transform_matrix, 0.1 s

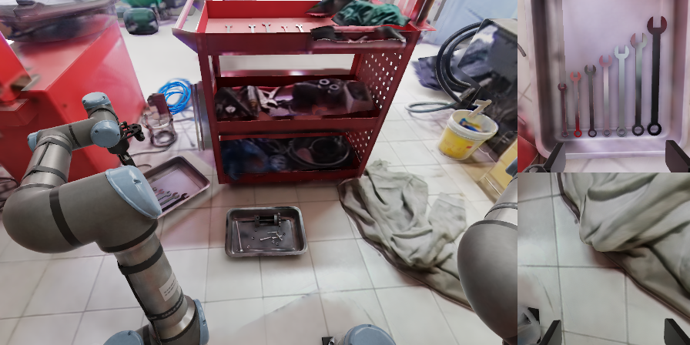R 223 -717 271, 0 38 -93, 0 -93 -38, 88. L 626 467 213, -1 0 -100, -76 -65 1, 88. Camera -106 -15 959, 69 -3 -73, -3 -100 1
right matrix: 1.000 -0.004 0.002 0.223 -0.004 -0.925 0.379 -0.717 0.001 -0.379 -0.925 0.271; gripper: 0.088
left matrix: 0.652 -0.758 -0.006 0.626 -0.758 -0.652 -0.001 0.467 -0.003 0.005 -1.000 0.213; gripper: 0.088

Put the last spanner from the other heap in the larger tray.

right matrix: 1.000 -0.005 0.001 0.223 -0.005 -0.925 0.380 -0.717 -0.001 -0.380 -0.925 0.271
left matrix: 0.652 -0.758 -0.006 0.625 -0.758 -0.652 -0.002 0.464 -0.003 0.006 -1.000 0.218
